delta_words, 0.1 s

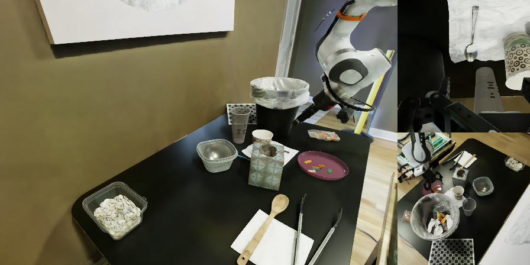R 409 373 790, -44 80 42, -69 -1 -72, 85. Camera 545, -2 46 89, 100 3 0

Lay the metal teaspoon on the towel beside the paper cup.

done
